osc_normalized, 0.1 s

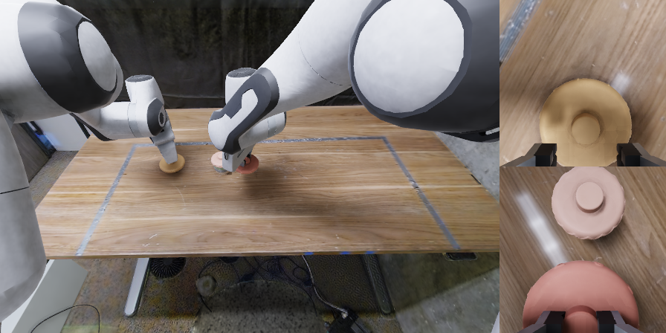R 557 48 109, 2 0 -100, 87 -49 1, 21. L 644 330 59, 0 0 -100, -86 -51 0, 42. Camera 20 37 629, 69 0 -72, -2 -100 -1

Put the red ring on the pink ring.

[0.017, 0.026, 0.008, 0.000, 0.000, 0.000, 1.00, 0.000, 0.000, 0.000, 0.000, 0.000, 0.000, -0.10]
